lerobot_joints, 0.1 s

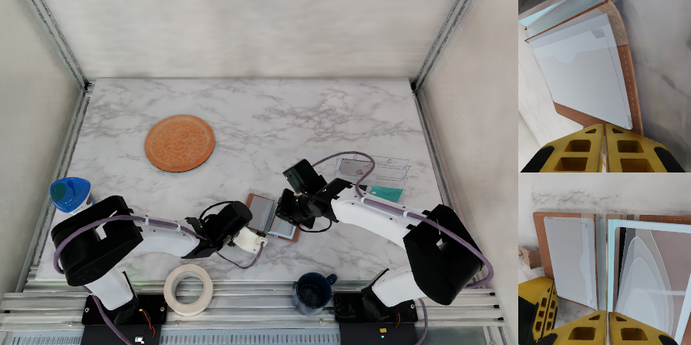R joints 40 83 45 -27 -11 60, 227 -81 55, 20 40 -89, -29 -85 -45, 0. L joints -57 95 34 11 -21 76, 239 25 13, 60 -33 -73, -57 46 -68, 0. Camera -164 -6 944, 51 -2 -86, -1 -100 1
{"right_j1.pos": 40.2, "right_j2.pos": 82.6, "right_j3.pos": 44.7, "right_j4.pos": -27.2, "right_j5.pos": -10.9, "right_j6.pos": 60.0, "right_grip.pos": 1, "left_j1.pos": -57.3, "left_j2.pos": 94.7, "left_j3.pos": 33.9, "left_j4.pos": 10.9, "left_j5.pos": -20.8, "left_j6.pos": 75.7, "left_grip.pos": 0}

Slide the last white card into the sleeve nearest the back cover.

{"right_j1.pos": 36.1, "right_j2.pos": 78.4, "right_j3.pos": 36.6, "right_j4.pos": -15.2, "right_j5.pos": -18.2, "right_j6.pos": 58.2, "right_grip.pos": 0, "left_j1.pos": -57.9, "left_j2.pos": 95.5, "left_j3.pos": 33.3, "left_j4.pos": 8.5, "left_j5.pos": -19.6, "left_j6.pos": 75.3, "left_grip.pos": 0}
